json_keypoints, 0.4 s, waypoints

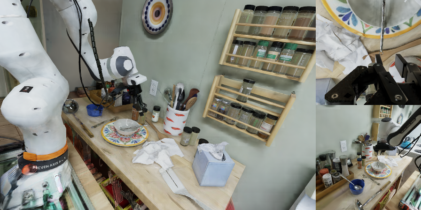R 438 55 154, 30 -29 -91, 69 72 0, 28. Camera -77 -514 521, 69 62 -37, 71 -68 18
{"arm": {"points": [402.2, 89.6, 262.9, 421.0, 37.9, 153.6, 454.3, 72.7, 153.5]}}

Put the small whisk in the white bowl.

{"done": true}
